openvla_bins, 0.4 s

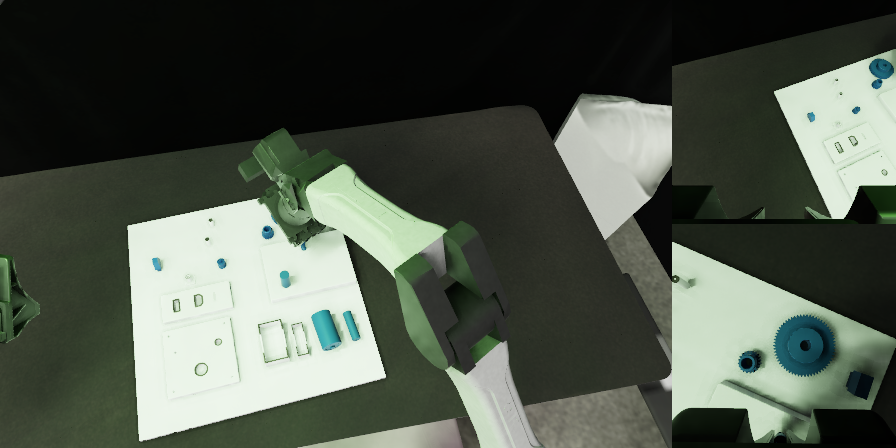R -60 29 893, -24 20 95, 80 -52 31, 9. L -405 110 656, 13 -21 97, 99 12 -10, 35. Camera 827, 0 -51 -86

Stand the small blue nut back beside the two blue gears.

130 131 128 149 114 136 0 128 128 128 128 128 128 118
